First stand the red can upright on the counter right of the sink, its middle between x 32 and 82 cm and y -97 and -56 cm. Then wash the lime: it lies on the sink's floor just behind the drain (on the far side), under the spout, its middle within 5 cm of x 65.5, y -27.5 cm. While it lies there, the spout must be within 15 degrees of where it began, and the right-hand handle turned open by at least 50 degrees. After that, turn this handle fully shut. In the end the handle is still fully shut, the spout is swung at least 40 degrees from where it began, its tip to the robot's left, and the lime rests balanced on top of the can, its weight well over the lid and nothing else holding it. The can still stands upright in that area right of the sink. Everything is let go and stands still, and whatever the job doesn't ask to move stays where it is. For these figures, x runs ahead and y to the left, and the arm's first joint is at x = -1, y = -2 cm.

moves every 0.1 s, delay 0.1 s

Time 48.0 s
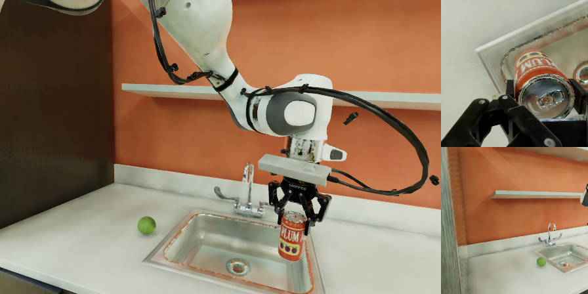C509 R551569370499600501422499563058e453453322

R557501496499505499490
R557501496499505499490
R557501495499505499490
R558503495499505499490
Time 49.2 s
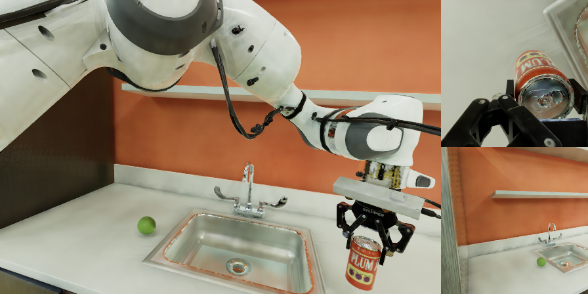C509 R588579361498600501431498573058e478477329

R514516507
R512514506
R512511505
R512509505
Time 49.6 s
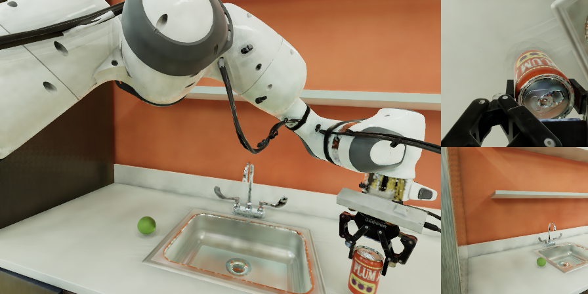C509 R590584362497600500431498573058e481482330

R512508505500501497490
R512508505500501497490
R512508505500501497490
R512507505500501496490
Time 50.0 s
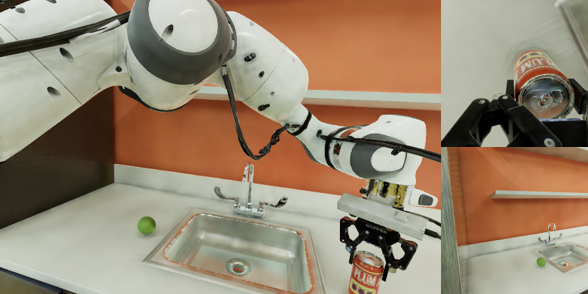C509 R591587362497600500431498573058e483485330

R511505505500501496490
R511502505501501496490
R511500506501501496490
R510498506501501496490
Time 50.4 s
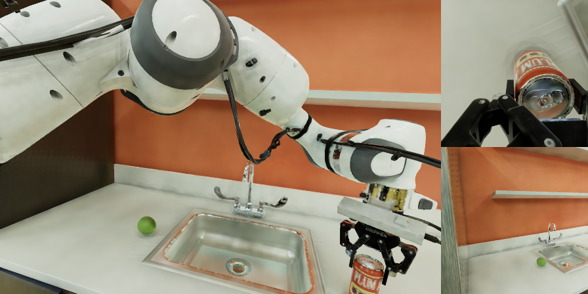C509 R591589361497600499431498573058e483486331

R510498505500501496490
R510499505500501496490
R508499504
R506500503
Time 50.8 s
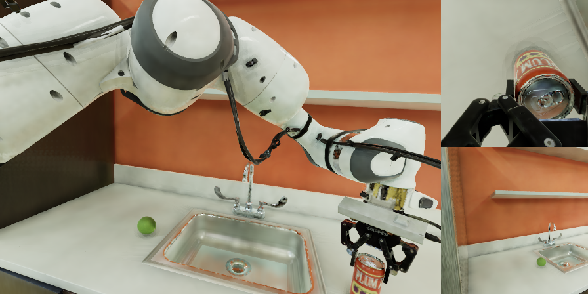C509 R593589362499600500431499573058e483486331

R503501501
hold
hold
hold
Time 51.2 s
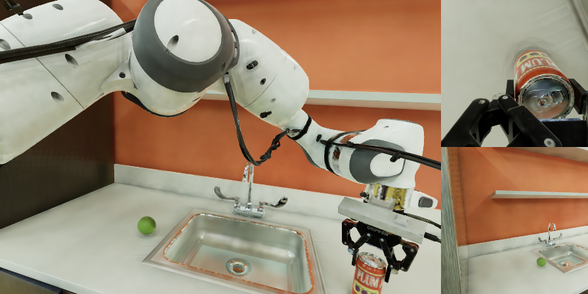C509 R594589363500600501432500573058e483487331

hold
hold
hold
R499499499500499500525
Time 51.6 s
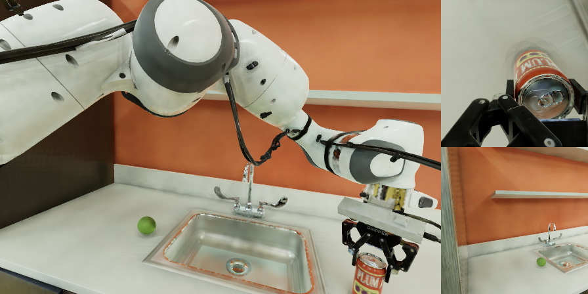C509 R594589363500600500432500574058e483487331

R499499500500499501525
R499499500500499501526
R499500499500499501519
R497502498500500501510
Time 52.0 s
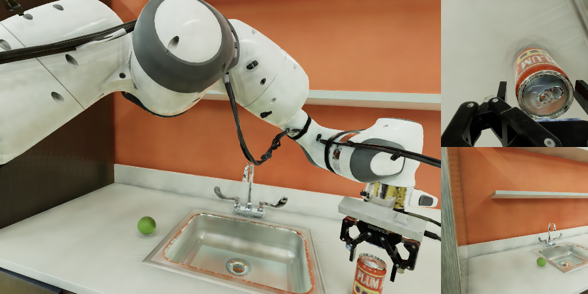C509 R595588363501600500432501573077e483487331

R497502498
R496502498
R496502499
R497502499
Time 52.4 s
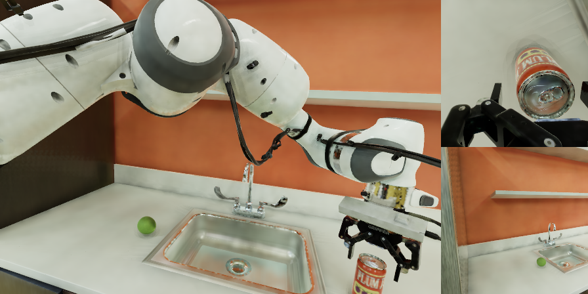C509 R594588363501600500432501574083e484487331

R497502499
R498501499
hold
hold
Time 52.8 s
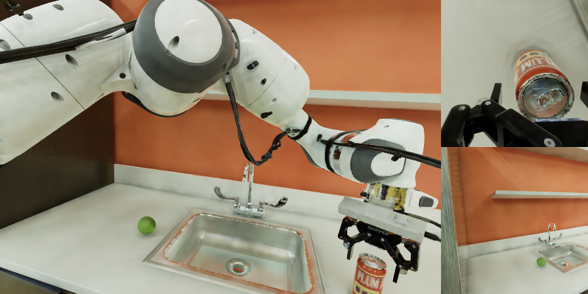C509 R594589363500600500432500574083e484486331

R499483500
R500466500
R493451502
R487441504
R473453508
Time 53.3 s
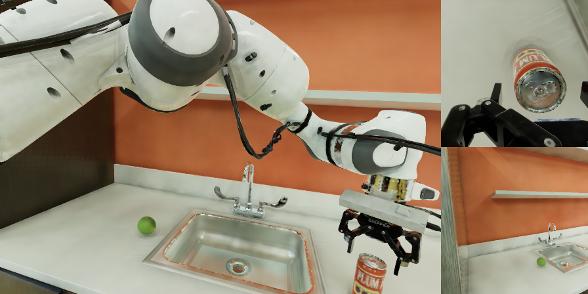C509 R594582363500600500432500573083e482484330

R460471512
R450488513
R445497513499500500500
R446500511500499498500
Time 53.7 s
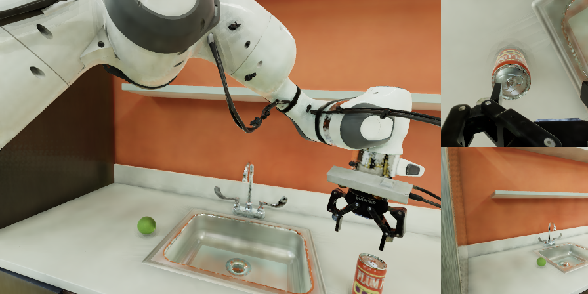C509 R585573368499600501431499572083e476475330

R447499509
R447497507501499497500
R447496507502498497500
R447496507503497496500
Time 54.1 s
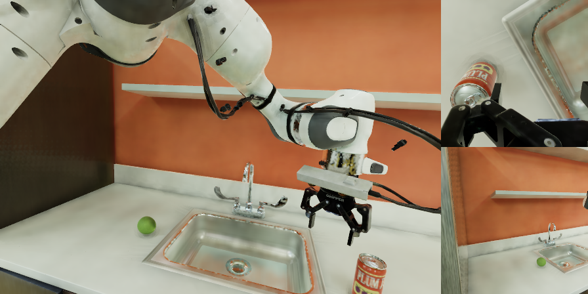C509 R571575373499600501428498570083e467466330

R447496507503496496500
R447497508504496496500
R447497509504496496500
R448497509504496496500
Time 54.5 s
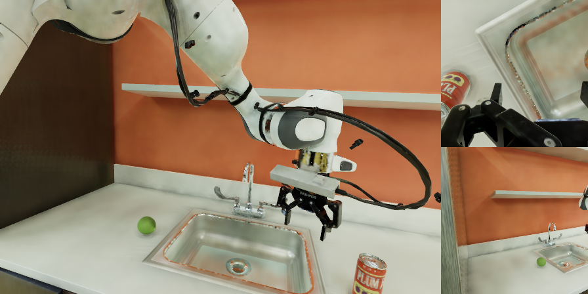C509 R558575377500600503425498566083e460460328

R448497510504496496500
R449497510504496496500
R449497510504496496500
R450497510505496496500
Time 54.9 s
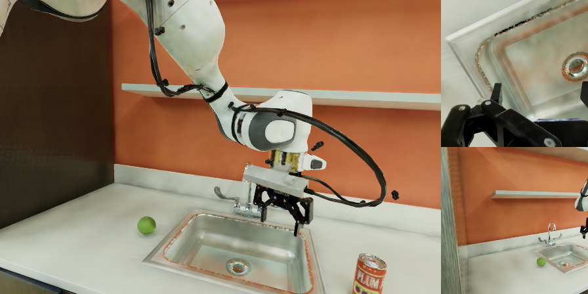C509 R544576381502600506421498561083e452454325

R451497510505496497500
R451497510505496497500
R451497510504496497500
R452497510504497496500
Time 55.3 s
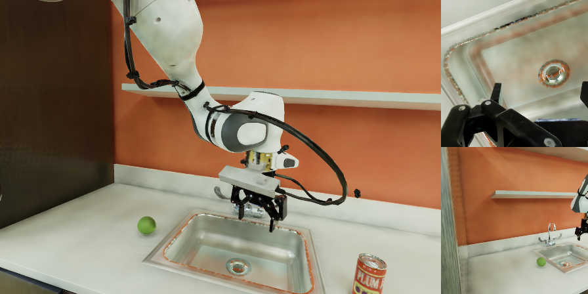C509 R528577386503599510417497555083e445449321

R452497511505497496500
R452497511505497496500
R453498510505496497500
R453498510505496497500
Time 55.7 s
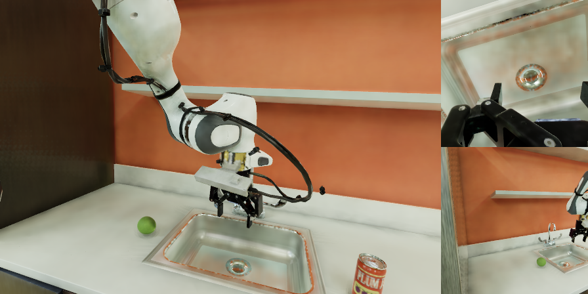C509 R513578391504599513413497550083e440447317

R454497511505496497500
R454497511505497497500
R454497512505497497500
R454498512505497497500
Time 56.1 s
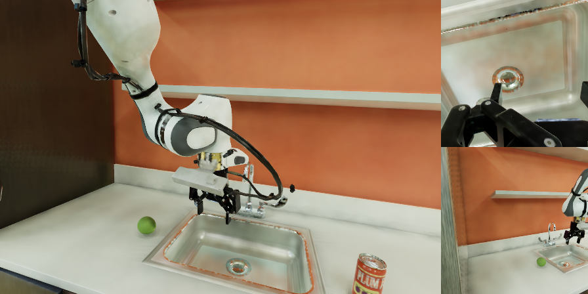C509 R499579395505599516410497544083e435445315

R455498511505497497500
R455498511505497497500
R455498512505497497500
R456498512505497497500
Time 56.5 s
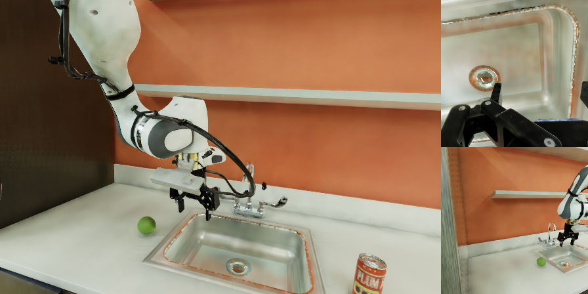C509 R485580400506598519408498538083e432444313

R455498512505497497500
R455498513505497497500
R456498513505497498500
R456499513505497498500
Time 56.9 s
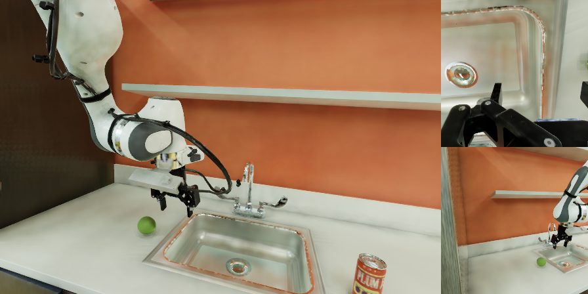C509 R471580404507597522405499532083e428443312

R456500513505497498500
R457500514505497498500
R461504514505498498500
R467506514505499499500
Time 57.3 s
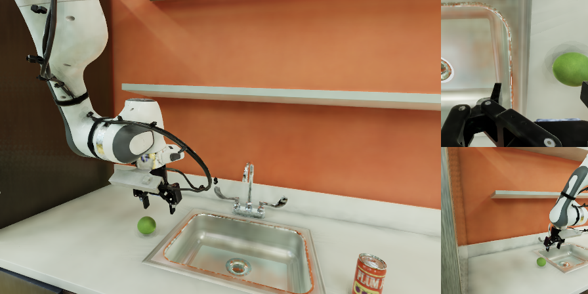C509 R457581409507596526404500526083e426443313

R473508512504500499500
R479509511503500500500
R484509511
R487508510
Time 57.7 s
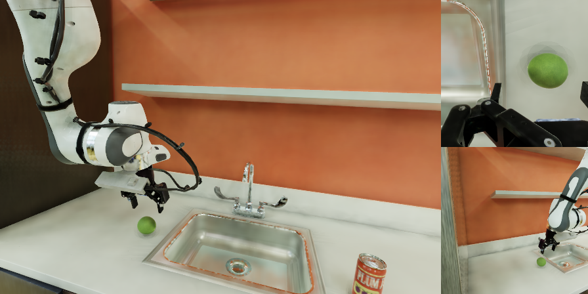C509 R448583411508596528403501523083e425443314

R493506509502502500500
R495505510502502500500
R496505510502502500500
R496505511502502501500
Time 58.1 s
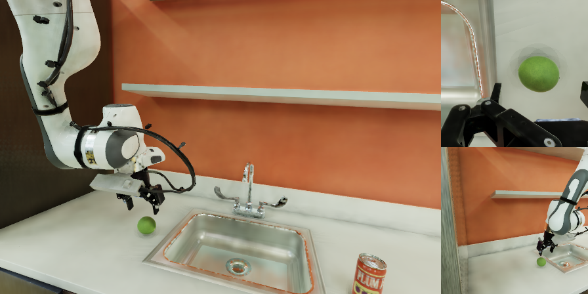C509 R444585412508596528403501522083e425444316

R496506512502503501500
R496506513502503501500
R497505512502503500500
R500504511502502500500
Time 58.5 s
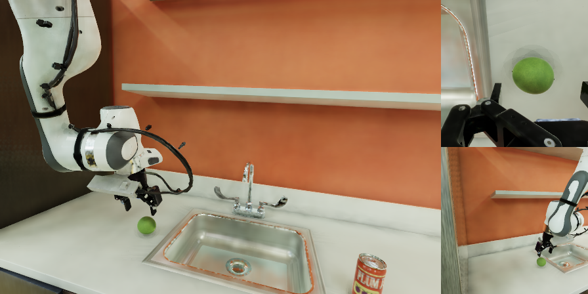C509 R442586413507596528403501522083e425444318

R503502510502502500500
R504501509502502501500
R504501509502502501500
R504501508502502501500
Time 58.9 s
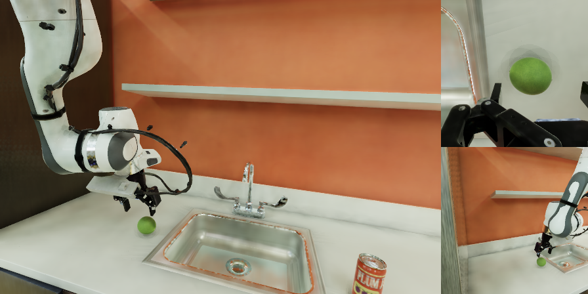C509 R442586414508596529403501523083e425445319

R504501507
R503501505
R501501503
hold
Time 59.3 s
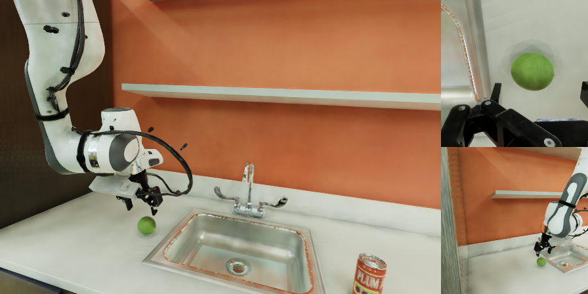C509 R443587415508595530403500525083e426445320

hold
hold
hold
hold
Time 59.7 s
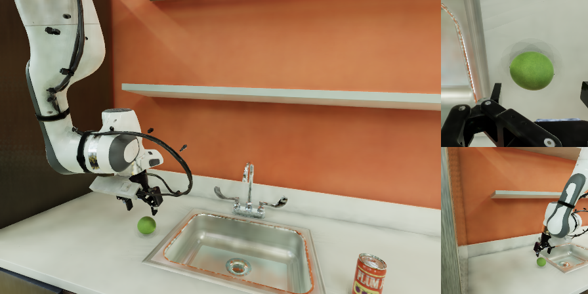C509 R442587416507595530403500524083e426445321

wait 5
R501511502
R503521505
R503529508
R503533509
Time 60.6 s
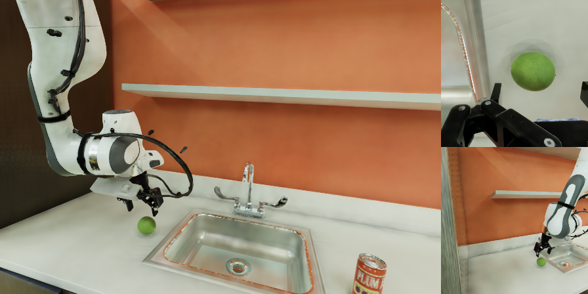C509 R443589416507595530403500524083e426446323

R502529510
R501524510
R501520510
R501516509
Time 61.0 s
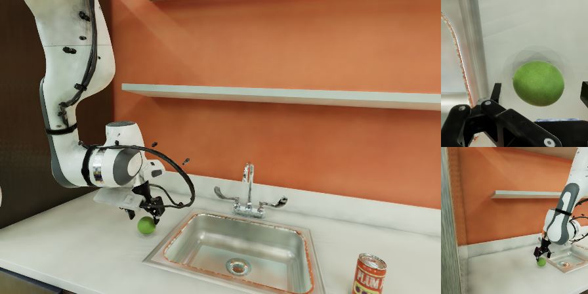C509 R444596417507595530403500524083e427449330

R500514508
R500514507
R500513507
R500514506
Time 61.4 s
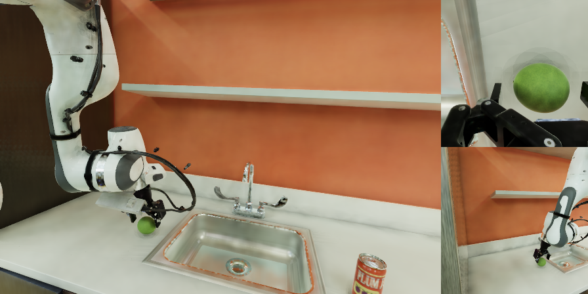C509 R444599419507595530403500524083e428452334

R500511506
R499508505
R499506504
R498504503
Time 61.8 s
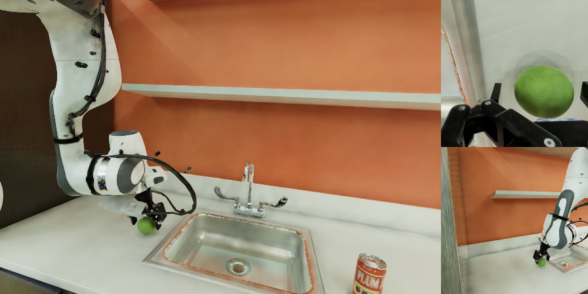C509 R445601419507595530403500524083e428453337

R498503503
R498503502
R499503502
R499503501
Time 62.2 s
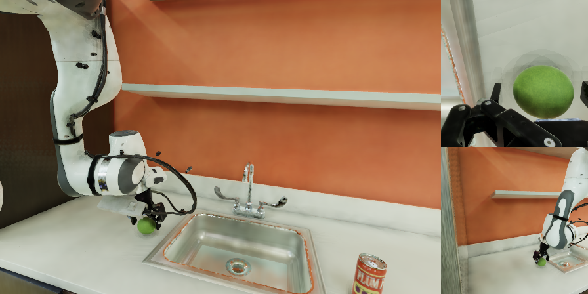C509 R444602420507595530403500523083e428453337

R500502501
hold
hold
hold
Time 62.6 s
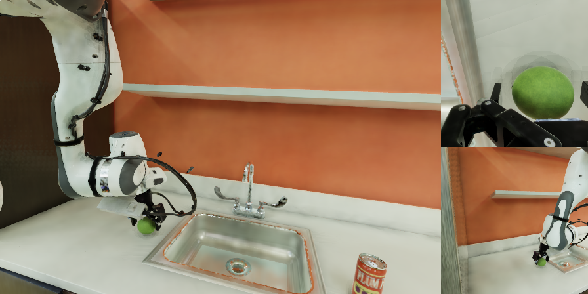C509 R444603420507595530403500524083e428454338

hold
hold
R500499499500500500460
R500499499500500500460
R500499499500500500460
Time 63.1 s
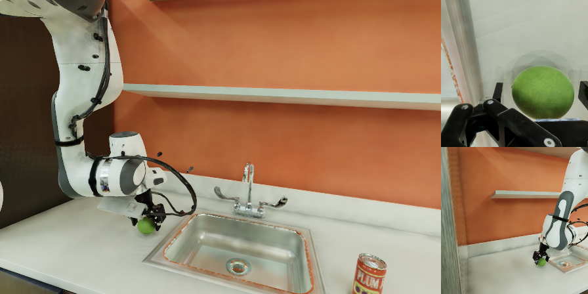C509 R444603420507595530403500524075e428454338

R500499499500500500460
R500499499500500500460
R500500499500500500460
R500500499500500500460
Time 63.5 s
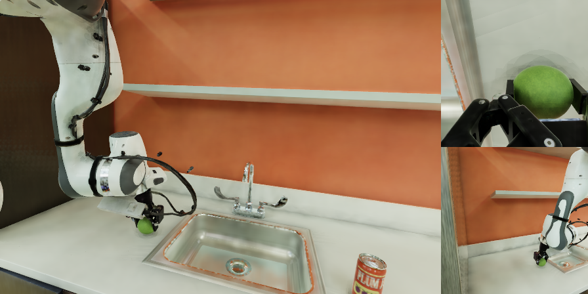C509 R444602421507595530403500524058e428454338

R500500499500500500460
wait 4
R505484499
R509469499
R523463499
R535462499
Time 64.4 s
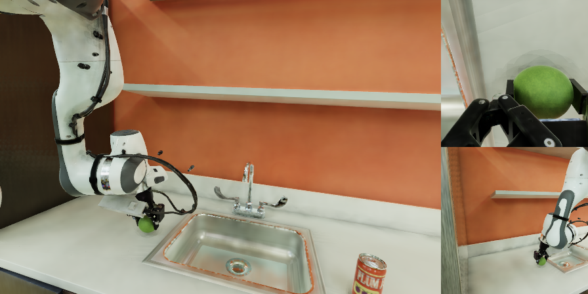C509 R445600421507595531403499525058e429453336

R543466498499500499490
R547477498
R547487501
R545494503
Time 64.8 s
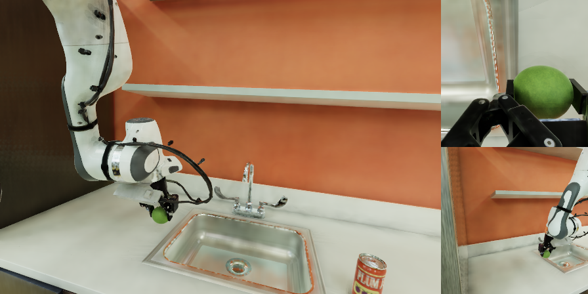C509 R458592420509595531404500527058e434450328

R546498505
R546501507
R546503509
R546504510499499501490
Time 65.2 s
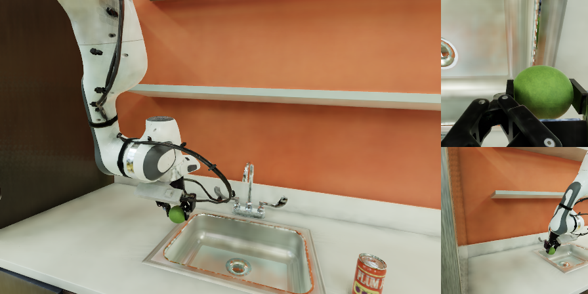C509 R473591419510595530404501527058e439450327

R547505511
R546504512
R546506513
R547507513
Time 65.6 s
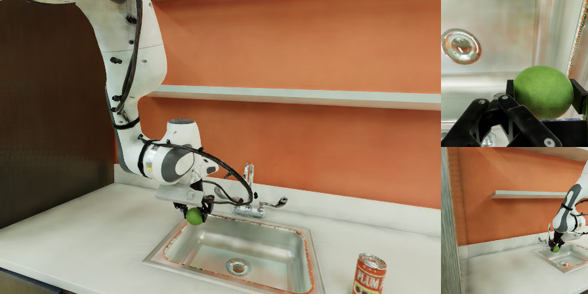C509 R487592420511595530404502528058e446453328

R546509514500499503490
R545513515
R544517517
R543520518
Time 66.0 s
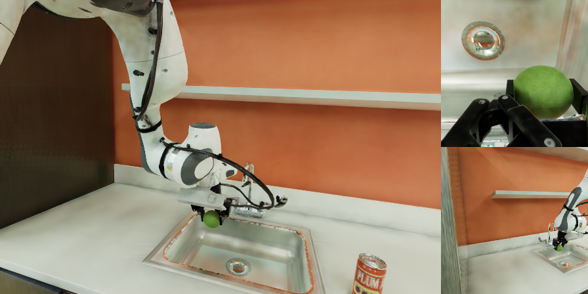C509 R501594421511595529404502529058e454457330

R540525520
R539529521
R538532521
R535536522
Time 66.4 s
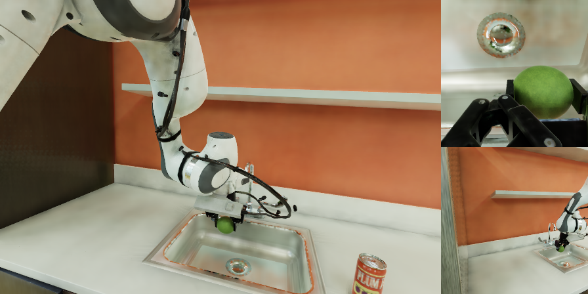C509 R513601423510595529404501529058e462464333

R533539522
R531541522
R528542522
R525539521
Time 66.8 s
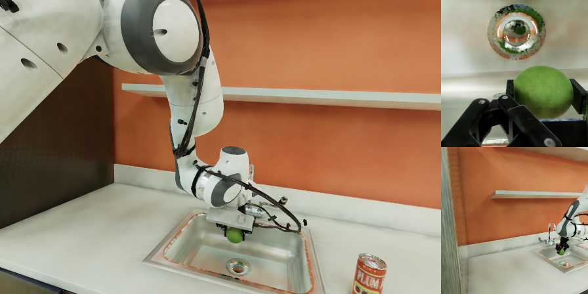C509 R521612427509595529404501529058e469474338

R521535520
R518529519
R515521517
R512517516
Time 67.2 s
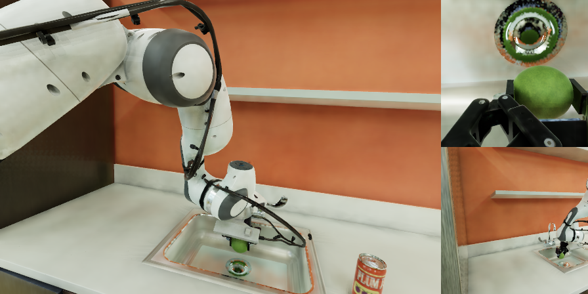C509 R526623430509595529404500529058e474484342

R509513514
R506511513
R505510512
R505509511
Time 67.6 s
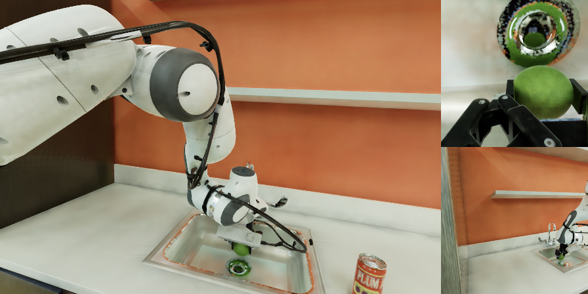C509 R528627432509595530404499529058e476489344

R505509510
R505509509
R505506508
R504504508
